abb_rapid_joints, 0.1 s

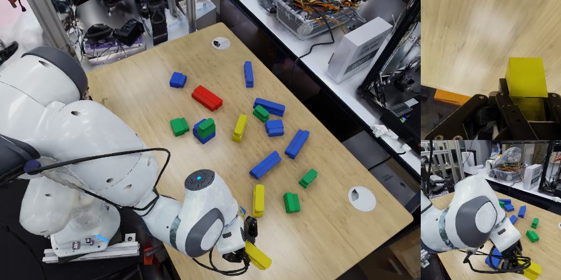R joints -22 3 -20 -149 -79 175 93, 410 -285 96, 27 -38 -88, 83 56 1, 32. Camera 244 -407 978, 19 50 -85, 94 -35 0
MoveAbsJ [-21.6,2.6,-19.8,-148.8,-78.8,175.3,92.7], vmax, fine, tool0;
g_MoveTo 31.8;

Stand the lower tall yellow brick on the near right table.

MoveAbsJ [-19.2,7.8,-20.0,-142.6,-99.3,169.3,121.7], vmax, fine, tool0;
g_MoveTo 0.0;
